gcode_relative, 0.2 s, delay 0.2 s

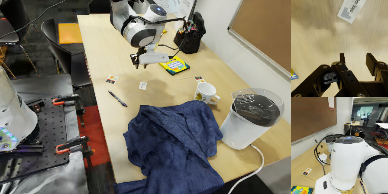R 552 246 85, 2 28 -96, -100 7 0, 41. Camera 222 -447 653, 34 60 -72, 92 -37 13

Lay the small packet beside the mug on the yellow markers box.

G91 G1 X-0.3 Y-0.5 Z0.2 A0.0 B0.0 C0.0 S40.5
